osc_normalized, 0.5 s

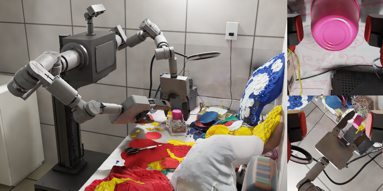R 492 -206 236, 37 87 -34, -72 4 -69, 106. L 493 199 48, 5 20 -98, -98 22 0, 106. Camera 939 -1679 890, -32 88 -34, 94 34 0

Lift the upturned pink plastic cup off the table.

[0.000, 0.000, 0.000, 0.000, 0.000, 0.000, -1.00, 0.006, 0.002, -0.004, -0.009, 0.007, 0.006, -0.77]
